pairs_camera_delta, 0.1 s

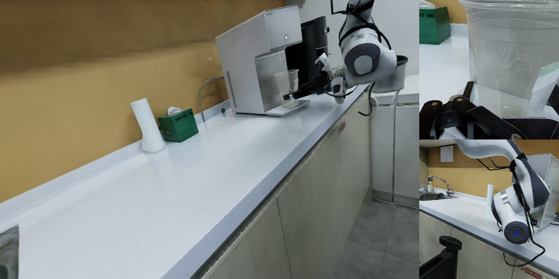R 319 -183 862, -76 18 63, 53 -41 75, 83. Camera 254, -26 -91 -31

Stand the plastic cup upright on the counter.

grip=-9
